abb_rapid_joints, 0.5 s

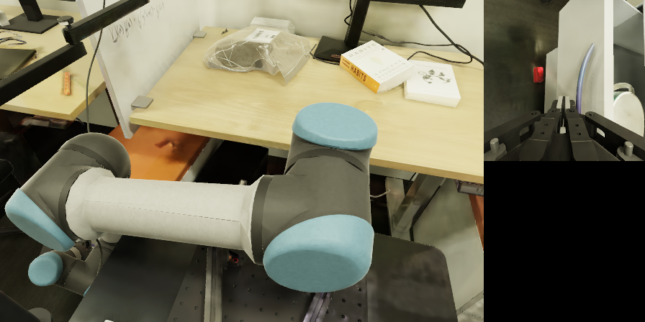R joints -97 12 63 -185 -124 -6, 672 -83 96, 21 -59 -78, -18 -81 56, 1. Camera 82 366 1053, 10 -70 -71, -99 -14 0
MoveAbsJ [-96.6,12.0,63.5,-185.2,-124.2,-6.4], vmax, fine, tool0;
g_MoveTo 1.2;

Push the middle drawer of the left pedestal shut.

MoveAbsJ [-97.5,13.0,60.4,-180.1,-128.7,-6.3], vmax, fine, tool0;
g_MoveTo 0.3;
